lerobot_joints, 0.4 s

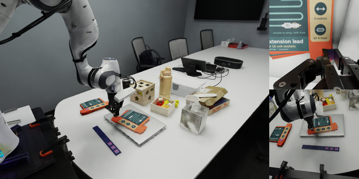R joints -10 42 8 -124 -25 167 -82, 537 23 79, 4 1 -100, -98 -19 -4, 18. Camera 123 -661 629, 57 69 -44, 77 -64 -2
{"j1.pos": -10.0, "j2.pos": 41.6, "j3.pos": 8.3, "j4.pos": -124.4, "j5.pos": -25.2, "j6.pos": 167.0, "j7.pos": -81.7, "grip.pos": 20}

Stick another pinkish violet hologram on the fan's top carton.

{"j1.pos": -8.7, "j2.pos": 46.0, "j3.pos": 8.0, "j4.pos": -119.1, "j5.pos": -25.2, "j6.pos": 165.1, "j7.pos": -81.7, "grip.pos": 0}
